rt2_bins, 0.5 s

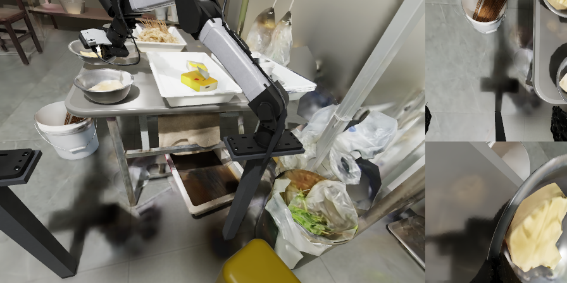R 480 127 64, 36 52 -78, 68 42 60, 3. L 271 358 312, 45 0 -90, 2 -100 1, 94. Camera -334 -31 342, 71 -28 -64, -26 -96 13

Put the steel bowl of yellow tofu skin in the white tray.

0 126 123 151 128 130 114 254 128 128 128 128 128 128 0
